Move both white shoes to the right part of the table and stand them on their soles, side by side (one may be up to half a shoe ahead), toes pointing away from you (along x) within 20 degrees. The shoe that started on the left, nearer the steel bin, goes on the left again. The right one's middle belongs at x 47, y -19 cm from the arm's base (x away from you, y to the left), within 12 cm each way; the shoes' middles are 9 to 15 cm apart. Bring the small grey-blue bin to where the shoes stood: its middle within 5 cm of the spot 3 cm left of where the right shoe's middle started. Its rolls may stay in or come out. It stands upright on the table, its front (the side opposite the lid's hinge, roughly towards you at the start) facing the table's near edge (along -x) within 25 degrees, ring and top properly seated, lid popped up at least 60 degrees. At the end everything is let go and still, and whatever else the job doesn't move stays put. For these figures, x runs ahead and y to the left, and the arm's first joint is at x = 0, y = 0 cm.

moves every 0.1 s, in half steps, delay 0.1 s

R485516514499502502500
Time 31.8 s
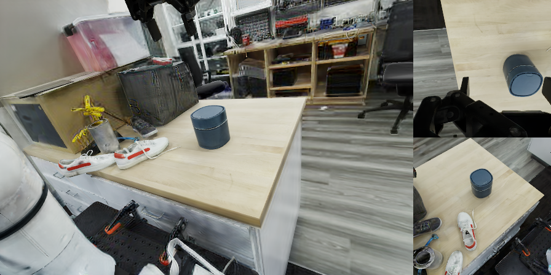C529 R483505362510597523417495556087e388454265

R468530526
R452546541496506502500
R441554553498508503500
R434556558498510503500
R433558560499510504500
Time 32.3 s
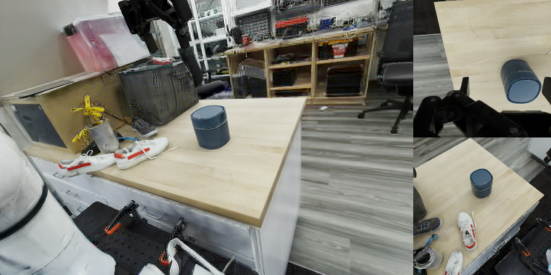C529 R477512366509598520418496557087e387453266

R434558558499510504500
R436560560499510504500
R454542545500508503500
R454544545500508503500
R451546549499508504500
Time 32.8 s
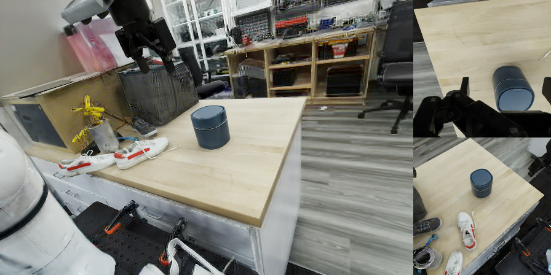C529 R466522375509598517421497561087e387452268

R441552556499510504500
R454542545499508504500
R453544547499508504500
R449548549499508504500
R441554556498510506500
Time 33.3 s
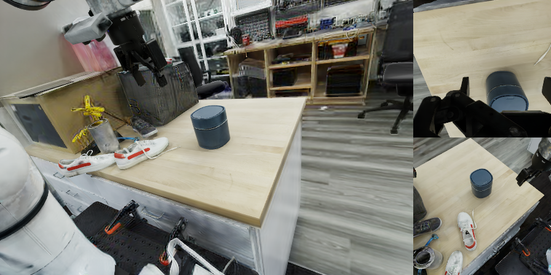C529 R458530382509598515423497563087e389450270

R452544544499508504500
R451546546498508506500
R449548549498508506500
R441554556498510506500
R454544545499508504500
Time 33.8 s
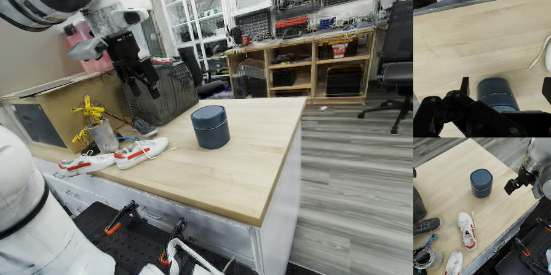C529 R449538390508599513425497566087e391447276

R451548546498508506500
R449550549498510506500
R439556555498510506500
R451544546496508505500
R448548546496508505500
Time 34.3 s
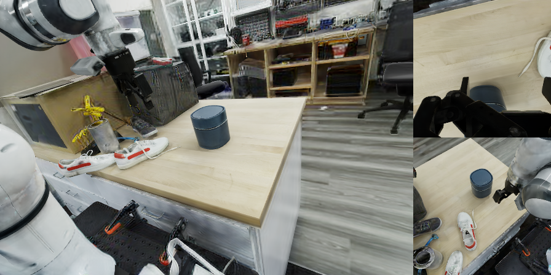C529 R440547397507599511427498569087e394444283

R447548551498510506500
R440552560497510508500
R450540550497508508500
R448542556497508508500
R446544559497510508500
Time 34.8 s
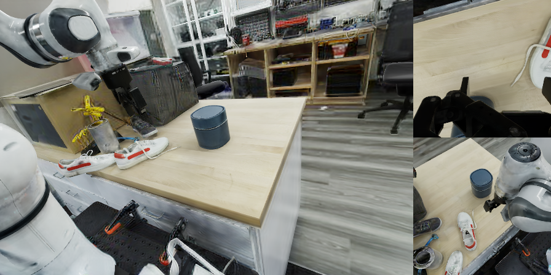C529 R431556403507599508430499571087e398441293

R437552565497512508500
R448540553497510508500
R447544555495508506500
R446546559495508506500
R440554565496510505500
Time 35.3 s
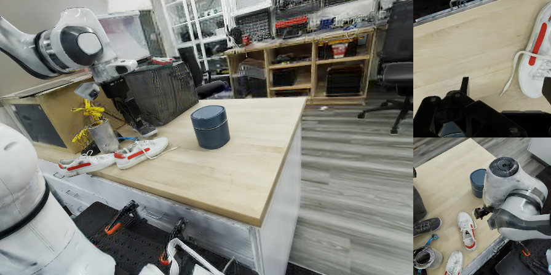C529 R422564410504600506433498574087e401440305

R455544554496508505500
R455548554495508504500
R454550558495508504500
R445554564496508502500
R455544554496506502500
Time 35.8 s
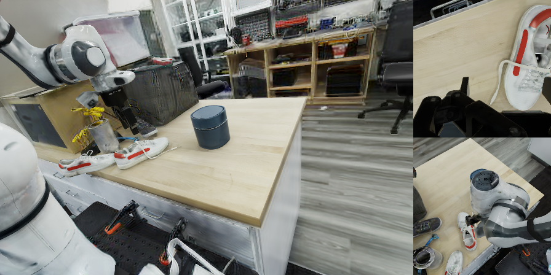C529 R413572418503600504436499577087e406440317

R455544554495506504500
R459540552496506505500
R460538550498508503500
R463536547498506503500
R467532541497506500500
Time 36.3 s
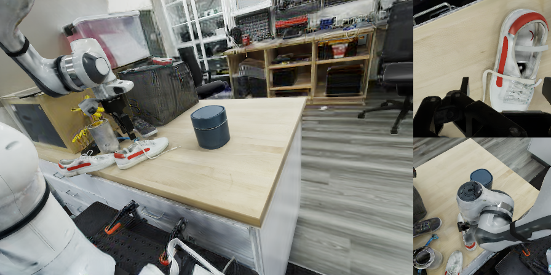C529 R406580425501600502438499579087e411443329

R476522532
R480518530
R483514527
R484512525500504500500
R484514525
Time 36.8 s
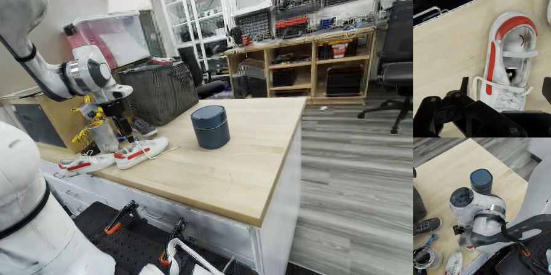C529 R402584428501600500439500580087e413445336

R487514525
R487514525
R491512523
R493508520
R497506518
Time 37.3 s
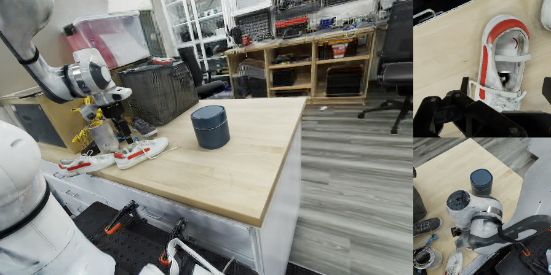C529 R399586430500600500440500580087e414446339

R499504514
R500502513
R502502511
R501502508
R501502506
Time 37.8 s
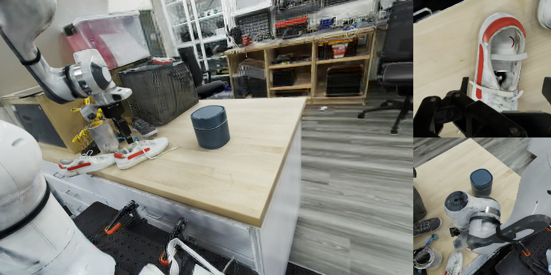C529 R399586431500600500440500580087e414447340

hold
hold
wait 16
R501518498499502502500
R501540498499504502500
R501560498
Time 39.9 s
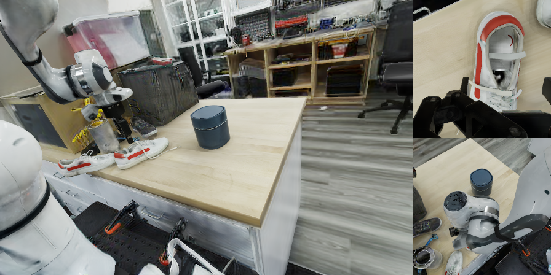C529 R399587432501600500441500581087e415448342

R497574500
R496566502
R495560504
R494552505
R494546508
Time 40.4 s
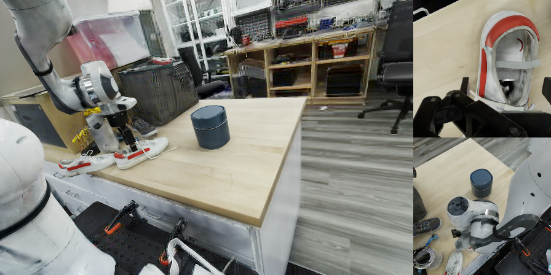C529 R400596431501600499442501581087e417451347

R494538508
R494534511
R494530511
R496530512
R494530511
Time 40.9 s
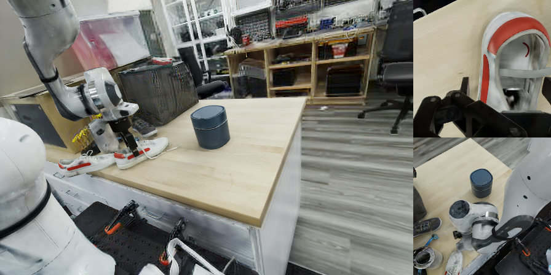C529 R400602430501600499442501581087e417453351

R494530511
R494526511
R493520512
R495514514
R496510512
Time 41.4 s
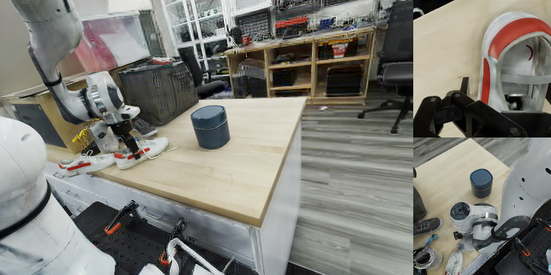C529 R400605430501600499442501581087e418455353

R496510512
R496510509
R496510509
R496508505
R498504503
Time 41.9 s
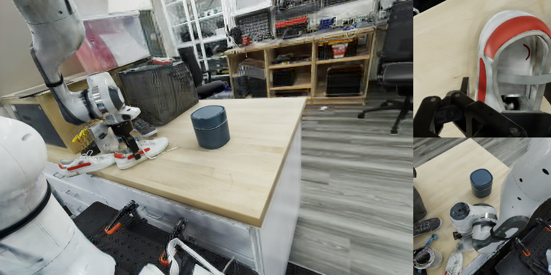C529 R399605431500600500442500581087e418455354

hold
hold
hold
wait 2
R501498498500500500460
R501498498500500500460
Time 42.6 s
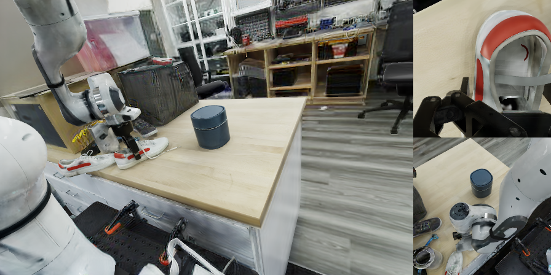C529 R399606432500600500442500582086e418456355

R501498498500500500460
R501498498500500500460
R500498500500500500460
R500498500500500500460
R500498500500500500460
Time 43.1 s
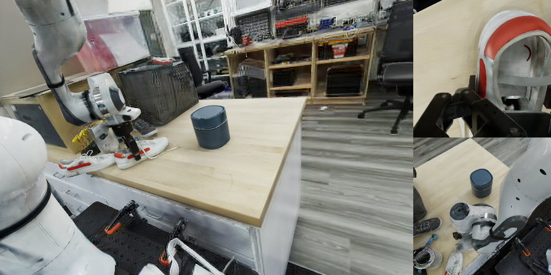C529 R399606432500600500442500582072e418456355

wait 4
R501472498
R505446496
R522408484500496500490
R540374470498492499490
R563358449498488499490
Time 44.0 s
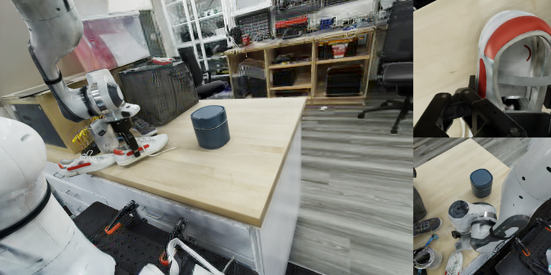C529 R400601433500600501442499582072e417453351

R581356431498486499490
R595368416497484500490
R601380408497482500490
R594404410497482500490
R585424416498484499490
